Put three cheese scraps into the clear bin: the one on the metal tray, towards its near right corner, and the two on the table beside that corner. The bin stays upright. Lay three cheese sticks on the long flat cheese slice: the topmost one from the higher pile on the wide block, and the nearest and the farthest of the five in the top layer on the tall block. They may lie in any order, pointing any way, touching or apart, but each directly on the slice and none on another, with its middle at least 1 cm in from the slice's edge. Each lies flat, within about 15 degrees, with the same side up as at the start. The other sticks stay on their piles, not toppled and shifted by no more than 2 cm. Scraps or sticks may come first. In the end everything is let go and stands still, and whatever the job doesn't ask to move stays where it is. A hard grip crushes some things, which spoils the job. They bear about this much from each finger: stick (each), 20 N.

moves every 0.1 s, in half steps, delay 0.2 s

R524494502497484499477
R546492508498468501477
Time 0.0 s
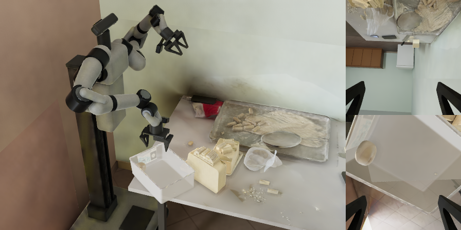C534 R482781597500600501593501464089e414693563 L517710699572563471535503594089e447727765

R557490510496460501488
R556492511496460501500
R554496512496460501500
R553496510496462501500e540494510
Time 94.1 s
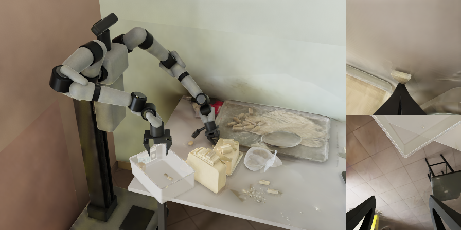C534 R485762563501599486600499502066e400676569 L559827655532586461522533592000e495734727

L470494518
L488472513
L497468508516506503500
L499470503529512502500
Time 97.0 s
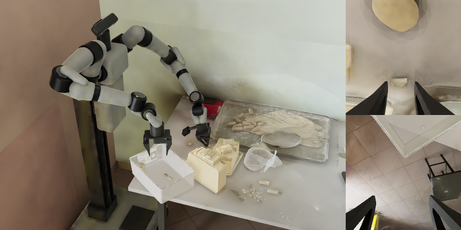C534 R485762563501599486600499502066e400676569 L546825660528596496518499598033e497728727

L500514496
L502508495
L502506495
L500500500500500500500
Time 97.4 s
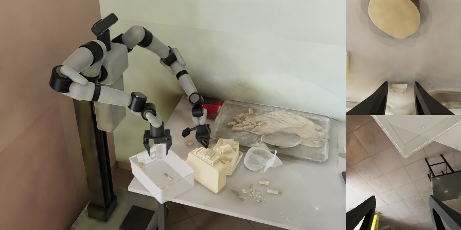C534 R485762563501599486600499502066e400676569 L546827660528596496519499598033e496729727

L500500500
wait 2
L502498499500500504500
L502496499499500509500
L503500497501500513500
L507500495501502513500
L506502493500500506500
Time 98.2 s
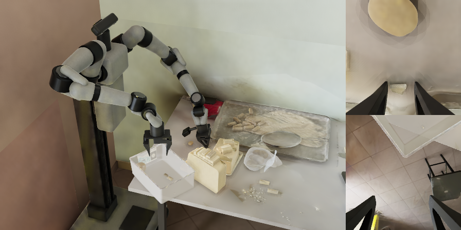C534 R485762563501599486600499502066e400676569 L546827660524597496518499598033e497729726

L500500500
L500500500
hold
hold
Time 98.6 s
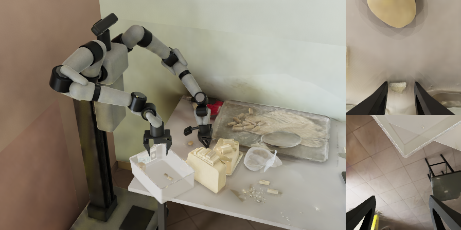C534 R485762563501599486600499502066e400676569 L546827660520598497519499598033e498729723

hold
L502500499500500500495
L502500499500500500495
L501500502500500500492
L501500502500500500492
L499500498500500500492
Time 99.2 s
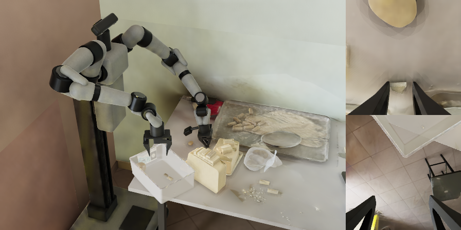C534 R485762563501599486600499502066e400676569 L546827660520598497519499598027e498729723

L499500498500500500492
L500500500500500500492
L500500500500500500493
L500500500500500500495
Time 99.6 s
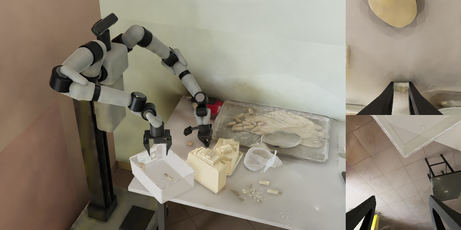C534 R485762563501599486600499502066e400676569 L546827660520598497519499598018e498729723

L500500500500500500495
L500476500500500500506
L500452500
L487420488503510501500
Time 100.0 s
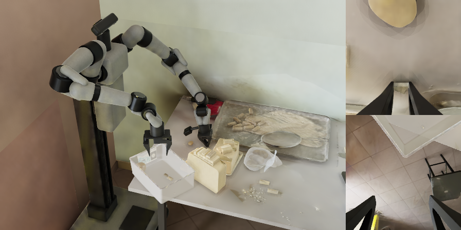C534 R485762563501599486600499502066e400676569 L546827660520598497519499598018e498729723

L471404481505518502500
L461426464503522503500
L460456457503520503500
L459474460504518505500
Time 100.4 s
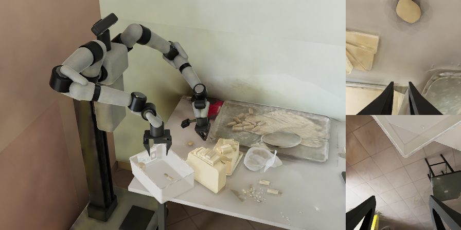C534 R485762563501599486600499502066e400676569 L541812655517598496527500596018e499721726

L450476448502518506500
L453470439500518504500
L453470439501518504500
L469482463501512504500
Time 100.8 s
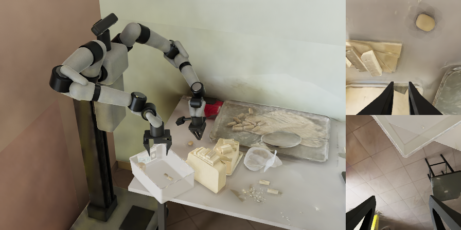C534 R485762563501599486600499502066e400676569 L533807647513599497537498593018e501719724

L465480460501514504500
L460478455501516504500
L452472441501518504500
L467480457501512502500
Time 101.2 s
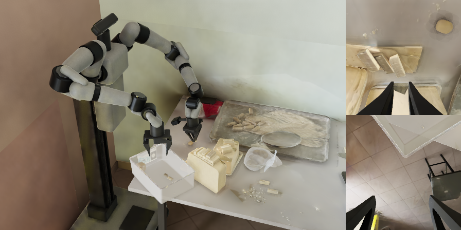C534 R485762563501599486600499502066e400676569 L526803639510599497545498589018e502719719

L467482459501514502500
L460484457503516503500
L450480442502520506500
L465484458500514504500
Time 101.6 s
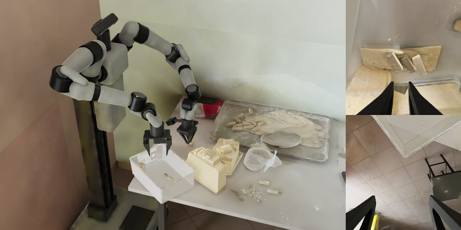C534 R485762563501599486600499502066e400676569 L519799630508600497554499584018e503719713

L471490462501508502500
L464494456503506501500
L451490437501508502500
L463490454
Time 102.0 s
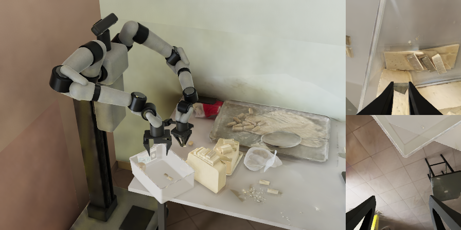C534 R485762563501599486600499502066e400676569 L512797623505600497560500580018e504720707

L467498459
L466506455502500499500
L449504440501504502500
L460500455
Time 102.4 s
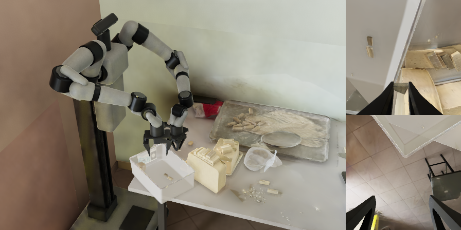C534 R485762563501599486600499502066e400676569 L506795614504600497563499578018e503721699

L468512461e493502458
L469530458502502499500e487506449
L458532445
L464540451
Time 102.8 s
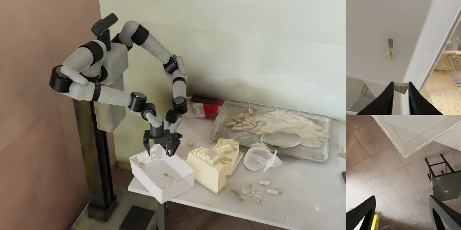C534 R485762563501599486600499502066e400676569 L497799604504600499564499577018e501724689

L473560469
L486572490
L490548495
L488532490
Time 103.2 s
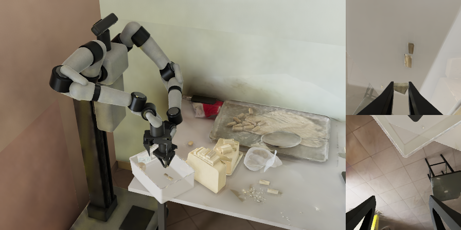C534 R485762563501599486600499502066e400676569 L492806596504600497565500576018e498728681

L489530489
L490534497
L492532501
L492524497
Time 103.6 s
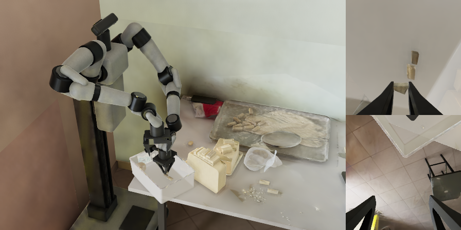C534 R485762563501599486600499502066e400676569 L492815595504600498564499577018e495732678

L492516495
L492514497
L495514498
L496514500
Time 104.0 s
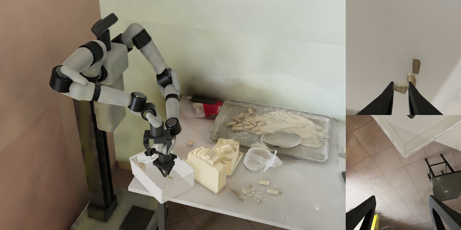C534 R485762563501599486600499502066e400676569 L492821596504600498564499577018e493734677

L493514498
L492512497
L493506498
L495502498
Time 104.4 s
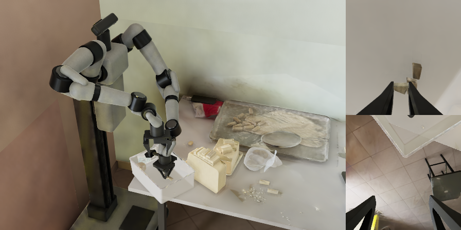C534 R485762563501599486600499502066e400676569 L492823596504600498564499577018e493735676

L495500498
L495500498
L495500498
L495500498
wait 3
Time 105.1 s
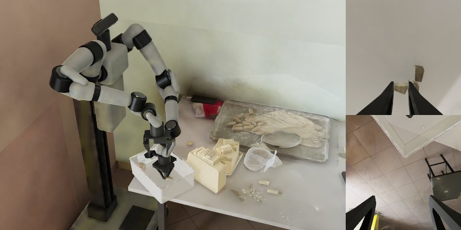C534 R485762563501599486600499502066e400676569 L491824596504600498564499577018e492735675

hold
L500500500500502500516
L500500500500502500516
L502500499500500500510
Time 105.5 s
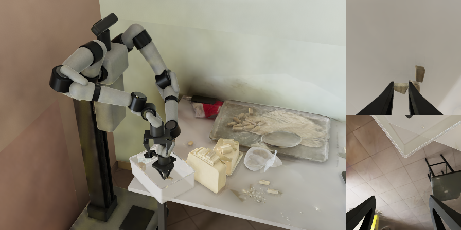C534 R485762563501599486600499502066e400676569 L491824596503600498565500576021e492735675

hold
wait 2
L503452501
L503406503
L511380507
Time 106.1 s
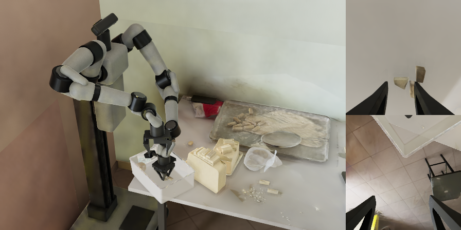C534 R485762563501599486600499502066e400676569 L490823596503600498565500576032e493734676

L522384513
L533398541
L537404559
L548420580
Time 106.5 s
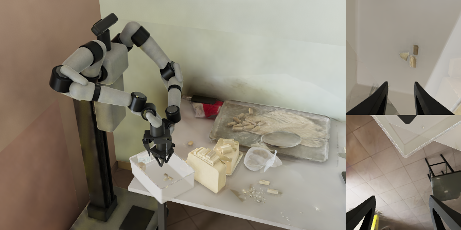C534 R485762563501599486600499502066e400676569 L489800596502600496567501574032e499726683

L553432593503496497500e526420584
L539464564504496499500e515442552
L522486524
hold
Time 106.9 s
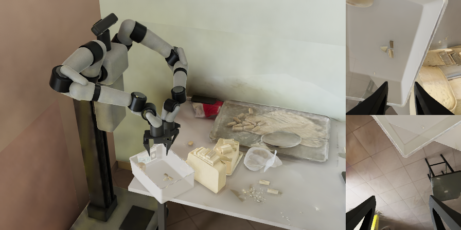C534 R485762563501599486600499502066e400676569 L497784610503600497566500575032e504715696

L494500500
L494500500
hold
hold
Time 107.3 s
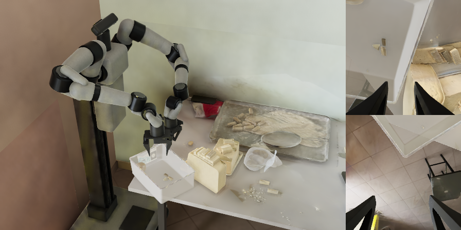C534 R485762563501599486600499502066e400676569 L499784612504600498565499576032e505712698

hold
hold
hold
hold
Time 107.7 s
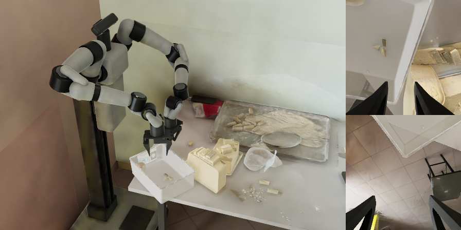C534 R485762563501599486600499502066e400676569 L499784612503600498565499576032e505712698

hold
hold
hold
hold
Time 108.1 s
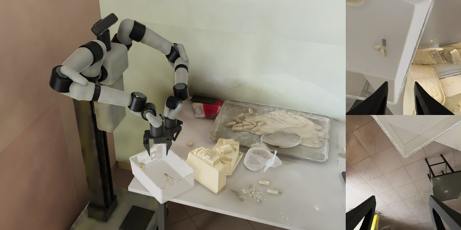C534 R485762563501599486600499502066e400676569 L499784612503600498565499576032e505712698

hold
hold
hold
hold
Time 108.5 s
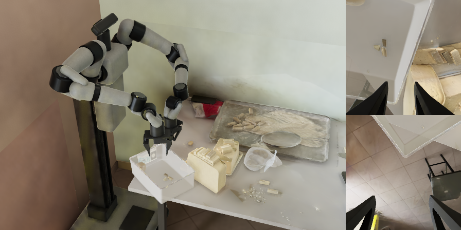C534 R485762563501599486600499502066e400676569 L498784612503600498565499576032e505712698

done
